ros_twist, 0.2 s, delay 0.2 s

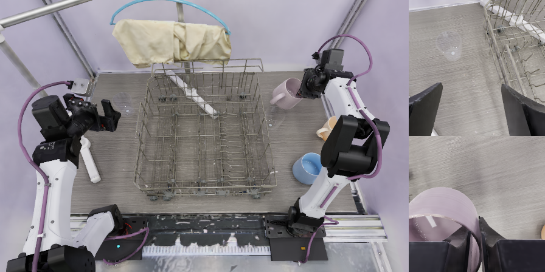R 475 -381 157, 64 0 -77, -20 -97 -16, 9. L 321 319 267, 91 -21 -37, -22 -98 1, 82. Camera -112 -6 856, 50 1 -87, -1 -100 -1

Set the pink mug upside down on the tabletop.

right_twist: {linear: {x: -0.068, y: 0.100, z: 0.069}, angular: {x: 0.21, y: -0.31, z: -0.01}}
right_gripper: {position: 0.000}
left_twist: {linear: {x: -0.004, y: -0.089, z: 0.031}, angular: {x: -0.63, y: 0.25, z: -0.22}}
left_gripper: {position: 0.066}
